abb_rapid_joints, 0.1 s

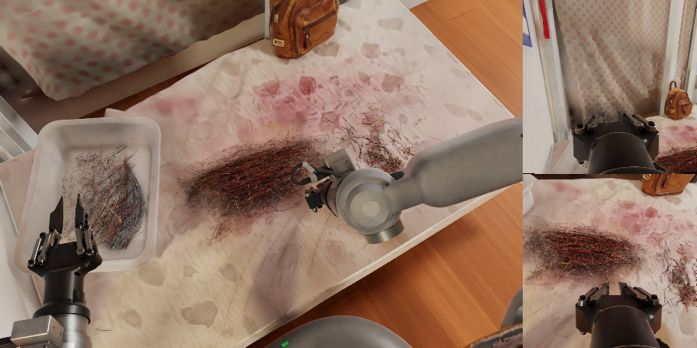R joints -133 -32 82 131 138 -3 67, 416 -223 89, 48 -10 -87, -5 -100 8, 19. L joints 38 -4 9 -137 -80 1 -32, 511 189 317, 93 -31 -18, -32 -95 0, 24. Camera 140 66 934, 38 -22 -90, -50 -87 0
T_ROB_R: MoveAbsJ [-132.6,-32.2,82.4,131.2,138.2,-3.0,66.6], vmax, fine, tool0;
T_ROB_R: g_MoveTo 19.2;
T_ROB_L: MoveAbsJ [37.5,-3.9,8.6,-137.5,-80.0,0.6,-32.3], vmax, fine, tool0;
T_ROB_L: g_MoveTo 23.9;

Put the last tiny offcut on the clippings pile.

T_ROB_R: MoveAbsJ [-135.3,-41.0,83.0,133.6,134.3,2.4,65.8], vmax, fine, tool0;
T_ROB_R: g_MoveTo 20.3;
T_ROB_L: g_MoveTo 24.0;
